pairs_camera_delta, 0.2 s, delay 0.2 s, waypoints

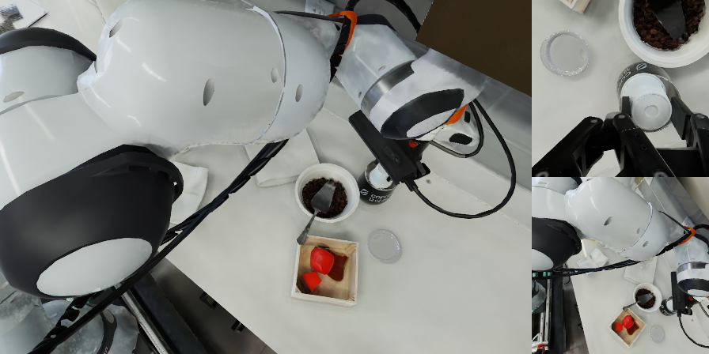R 250 -18 718, -2 46 89, -44 -80 40, 38. Camera 820, 0 -44 -90

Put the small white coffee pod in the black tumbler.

position x=+12 y=-18 z=+4 rotation rx=+1.3 ry=+0.8 rz=-0.1 grip=-37
